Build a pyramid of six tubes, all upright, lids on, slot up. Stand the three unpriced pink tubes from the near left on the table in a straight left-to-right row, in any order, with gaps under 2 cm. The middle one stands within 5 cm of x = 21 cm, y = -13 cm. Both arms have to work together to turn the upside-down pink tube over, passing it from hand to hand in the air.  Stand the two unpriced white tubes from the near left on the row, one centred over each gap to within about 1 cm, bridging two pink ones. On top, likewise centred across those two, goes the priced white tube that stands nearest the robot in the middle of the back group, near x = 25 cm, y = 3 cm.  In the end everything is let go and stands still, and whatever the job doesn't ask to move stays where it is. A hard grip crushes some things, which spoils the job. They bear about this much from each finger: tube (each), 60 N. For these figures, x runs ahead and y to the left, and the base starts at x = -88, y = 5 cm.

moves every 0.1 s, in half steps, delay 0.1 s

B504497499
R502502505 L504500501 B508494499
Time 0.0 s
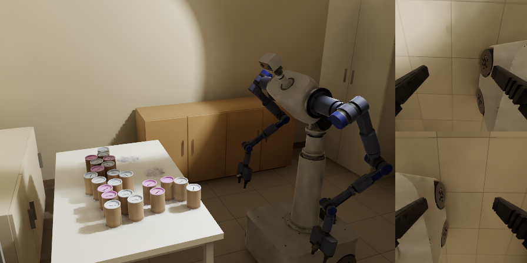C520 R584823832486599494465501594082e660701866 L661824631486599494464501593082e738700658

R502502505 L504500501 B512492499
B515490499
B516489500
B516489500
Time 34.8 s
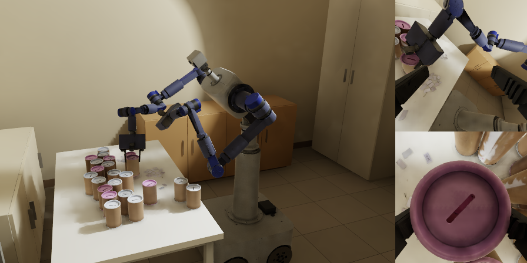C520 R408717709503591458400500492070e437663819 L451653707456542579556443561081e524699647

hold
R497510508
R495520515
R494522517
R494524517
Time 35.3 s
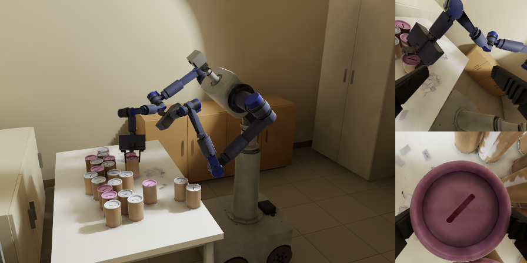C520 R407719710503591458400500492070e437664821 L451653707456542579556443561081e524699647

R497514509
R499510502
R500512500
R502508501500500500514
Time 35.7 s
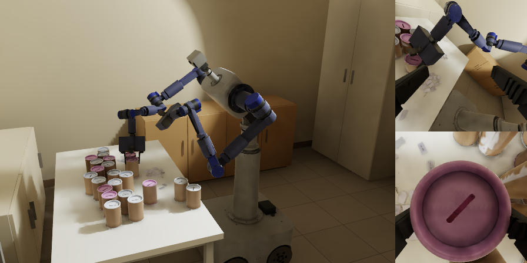C520 R406722712503591458400499492070e437666822 L451653707456542579556443561081e524699647

R500502500500500500513
R500502500500500500507
hold
hold
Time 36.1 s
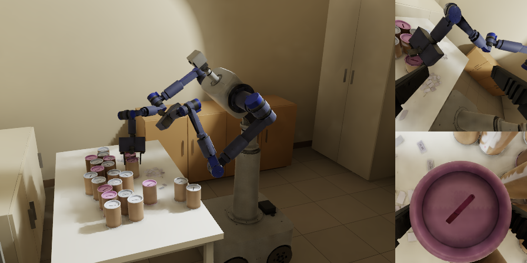C520 R407722712503591458400499492082e437666822 L451653707456542579556443561081e524699647

hold
R500476500
R500452500
R500434500
R500422500
R503418529
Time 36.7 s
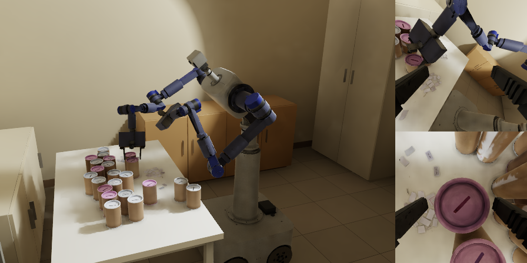C520 R407712712503591458400499491082e435663823 L451653707456542579556443561081e524699647

R505418559
R505424576
R505430582
R506434585
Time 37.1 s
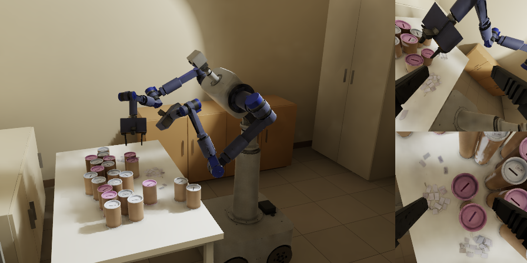C520 R409695724503591458400499491082e429659832 L451653707456542579556443561081e524699647

R505434587
R507436587
R507436587
R505438589
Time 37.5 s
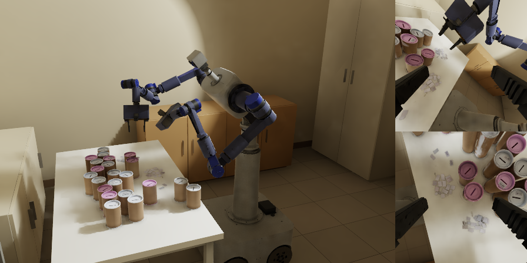C520 R410682740503591458400500491082e425657845 L451653707456542579556443561081e524699647

R507438587
R509438588
R507440587
R502466549
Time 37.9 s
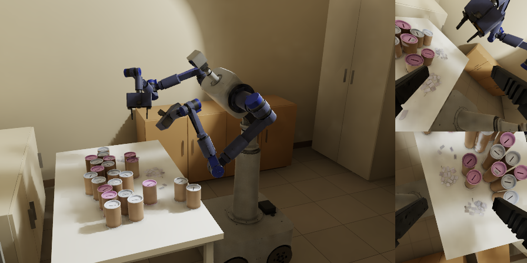C520 R413666761503591458400500491082e422653859 L451653707456542579556443561081e524699647

R498494512
hold
hold
hold
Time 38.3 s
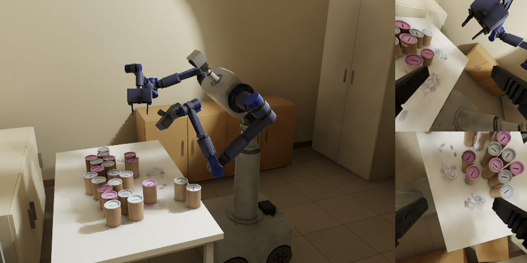C520 R412663767503591458400499492082e422651864 L451653707456542579556443561081e524698646

hold
L478538479485496495500e500494483
L436634412449484482500e505478444
L417724314414474468500e514462405
L440750229397472455500e521450391
L480636328440484471500e512468436
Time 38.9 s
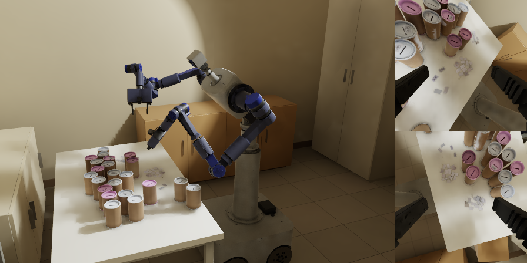C520 R412663767503591458400499492082e422651864 L439686680459579545539470587081e526694635

L508592338450484474500e513472450
L517586330450486474500e515472452
L512538413477492488500e509486475
L502506484
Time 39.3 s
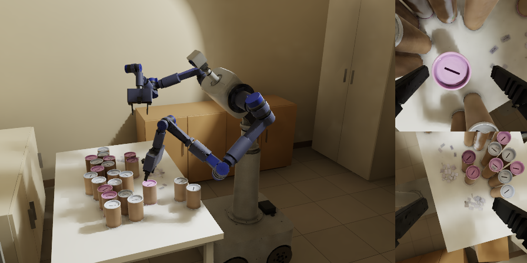C520 R412663766503591458400499492082e422651864 L439707645473596508525499597081e529687622

hold
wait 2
L499512496
L501522490
L502526488
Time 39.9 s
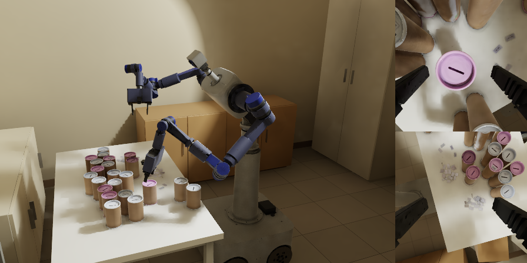C520 R412663766503591458400499492082e422651864 L439709643472596507525500597081e529687622

L502528488
L503516492
L503518499
L500526500
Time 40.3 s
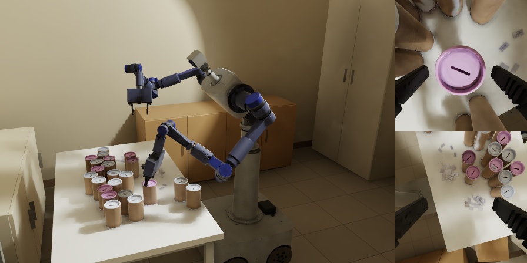C520 R412663766503591458400499492082e422651864 L439713642472596507525500597081e532689621

L500528500
L500528500
L502530501
L503524499
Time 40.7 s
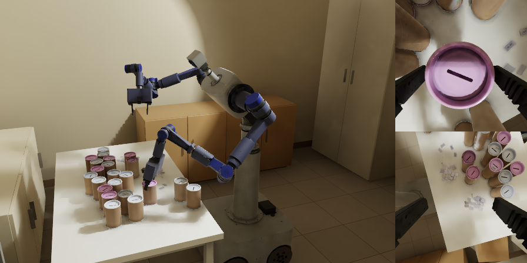C520 R412663766503591458400499492082e422651864 L439719642472596507525500597081e534691622

L501510498501500498476
L500502500500500500476
L500500500500500500487
L502502501500500500487
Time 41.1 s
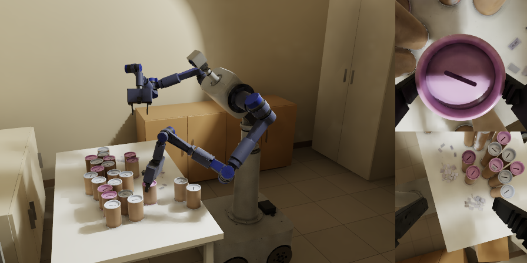C520 R412663766503591458400499492082e422651864 L439721641473596507525500597071e535691622

L500500500500500500487
L500478500
L500458500
L494444511500512500490
L488436521500522500490
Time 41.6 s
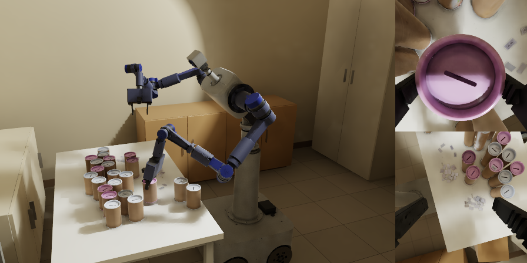C520 R412663766503591458400499492082e422651864 L440716642474596507527500596071e532689622

L479440535499524502490
L476446544499526502490
L486470527500514500490
L495492507
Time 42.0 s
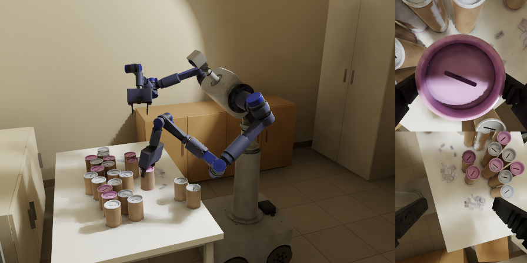C520 R412663766503591458400499492082e422651864 L436704649474596512543501590071e524683623

hold
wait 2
L479512554501516498490e476498526
L440532678503552499490e427492587
L426538769502576501490e399482634
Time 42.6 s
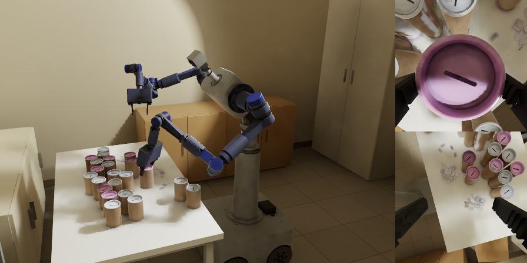C520 R412663766503591458400499491082e421651864 L432706659477596515553500585071e520682627

L451526725499562502490e422480617
L483508602499526502490e466490554
L498500518
hold
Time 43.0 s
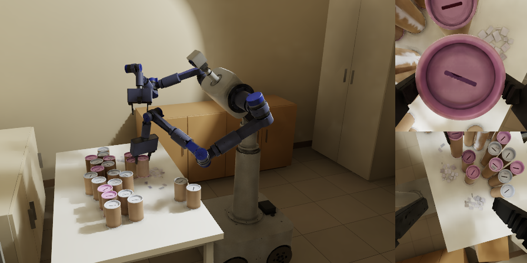C520 R412663767503591458400499492082e422651864 L423710696482596522579500561071e506679646

hold
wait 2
L492508499
L482516498
L480520497
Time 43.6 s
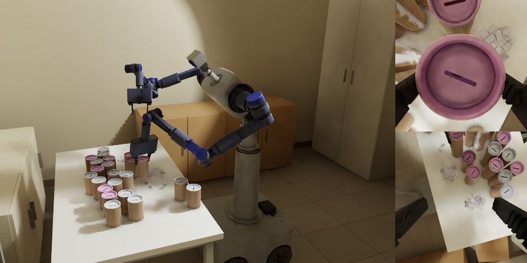C520 R412663767503591458400499492082e422651864 L422711695482596522579500562071e506679646

L481518500
L481518500
L482518498
L480518497
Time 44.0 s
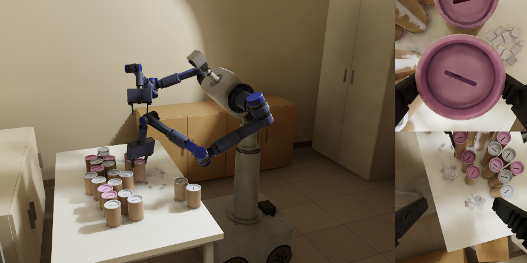C520 R412663767503591458400499492082e422651864 L418715695482596522579500562071e505679647

L480518497
L481518500
L481518500
L490516499
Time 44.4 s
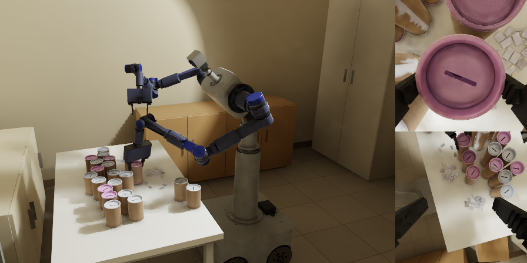C520 R412663767503591458400499492082e422651864 L413720694482596522579500562071e504678649

L498512499
L500508500500500500514
L500504500501500498511
L500500500500500500506
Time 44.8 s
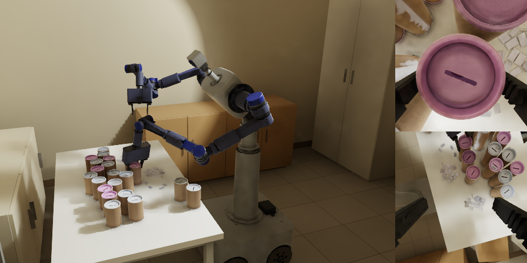C520 R412663767503591458400499492082e422651864 L412721694482596522579500562078e503677650

hold
hold
hold
L502482501
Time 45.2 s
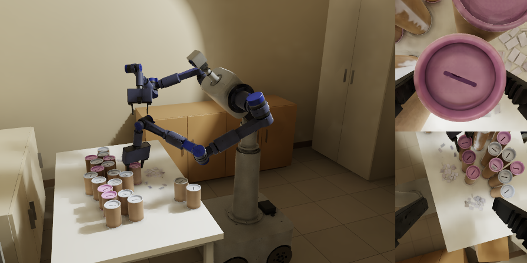C520 R412663767503591458400499492082e422651864 L412721694482596522579500562081e503677650

L503464499
L499452497
L498446499
L522432485
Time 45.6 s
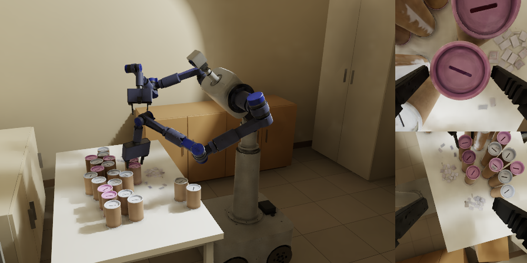C520 R412663767503591458400499492082e422651864 L412714694483596522579500562081e502675649

L547420468
L529454478
L506492494
hold
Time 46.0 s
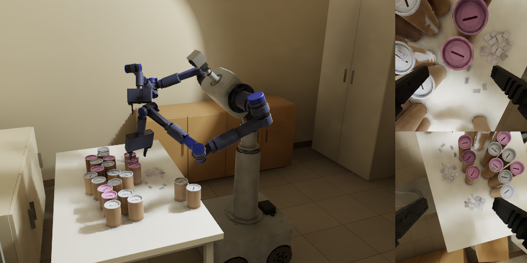C520 R412663766503591458400499492082e422651864 L418702690482596522579501562081e502673644

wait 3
L503502492500498500500e502502494
L510506478502492501500e516512480
L522512457503484503500e533524461
L535520438505478504500e554536443
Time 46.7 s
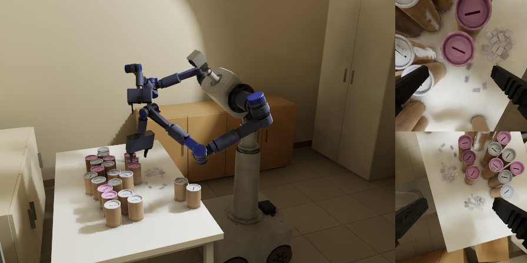C520 R412663766503591458400499492082e422651864 L420703687480596522576501565081e505674641

L550524424507472505500e572542428
L565524417506470506500e590544419
L582524412504468506500e606540416
L596520415504468506500e618534416
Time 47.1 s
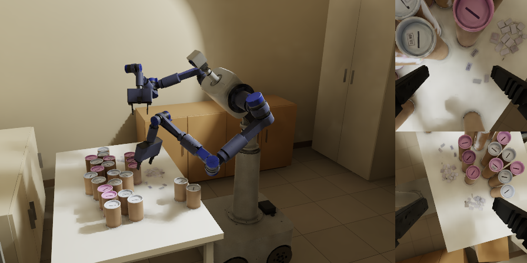C520 R412663767503591458400499492082e422651864 L432707671472594521560500580081e521682626

L607518419502468507500e628524418
L616510430502472507500e632512426
L617506446501476503500e627500434
L612500459501478503500e617488444
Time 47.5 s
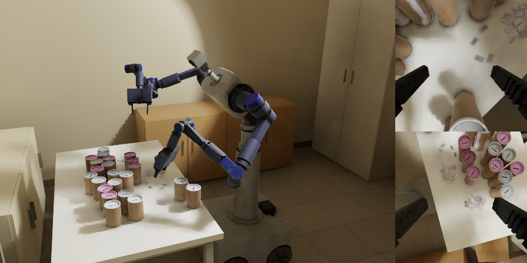C520 R412663766503591458400499492082e422651864 L454709656463591516540500592081e547687610

L600496474501482503500e605484454
L587496482499488502500e584480466
L565496489500492500500e564482476
L538498494e534488487
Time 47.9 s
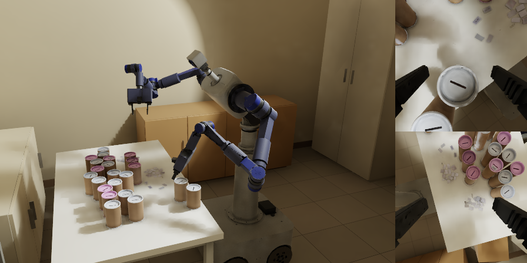C520 R412663766503591458400499492082e421651864 L475708651459591512529500596081e568684601

L513500498e512496496
hold
hold
hold
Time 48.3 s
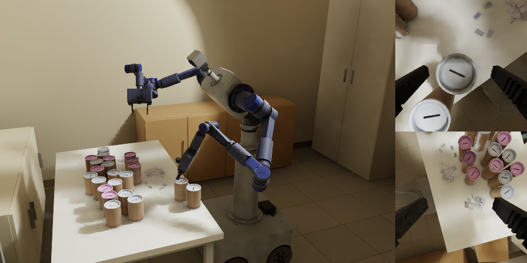C520 R412663766503591458400499492082e421651863 L478708650460591512527500596081e572683599

hold
L501510496
L503522492
L504526489
L502526488
L502516494
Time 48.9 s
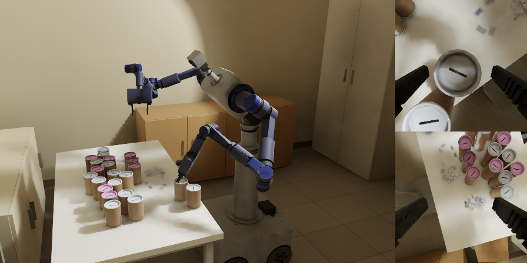C520 R412663766503591458400499492082e421651863 L479712649459591512528500596081e575683599

L503518499
L500524500
L500528500
L500528500
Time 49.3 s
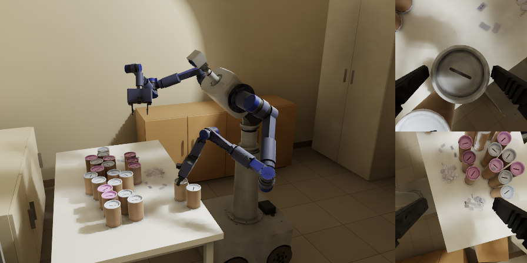C520 R412663766503591458400499492082e421651863 L478716648459590512527500596081e578684600

L500528500
L502524501
L502512501500500500476
L501502498500500500476
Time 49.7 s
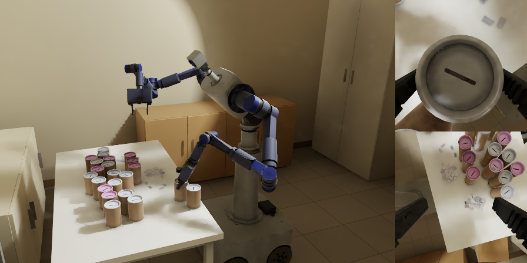C520 R413663766503591458400499492082e421651863 L478721648459590512527500596076e580685601

L501500498498500499487
L500500500498500499487
L500500500500500500487
L500478500
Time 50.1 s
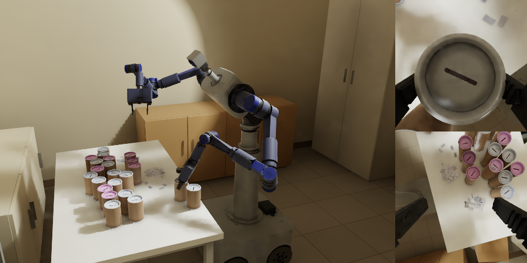C520 R413663766503591458400499492082e421651863 L478721648459591511527500596071e580684600

L500456500
L491426507
L484404516499502502490
L467400527
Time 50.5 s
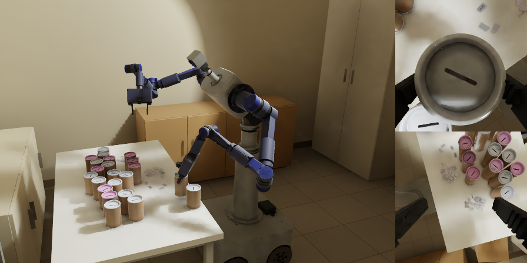C520 R412663766503591458400499491082e421651863 L478710649460591511527500596071e573683600

L457406538499504502490
L447414547
L443422554
L465452534
